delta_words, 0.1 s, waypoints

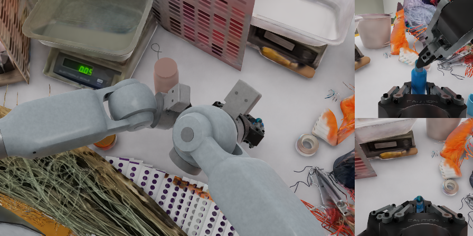R 167 851 394, 44 79 43, 71 -1 -71, 14. L 175 907 399, 91 42 -1, -1 0 -100, 29. Camera 952, 0 90 43, 100 0 0

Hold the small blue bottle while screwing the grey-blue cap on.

R right 0 cw 2 close 14 L right 0 tipaway 0 close 13
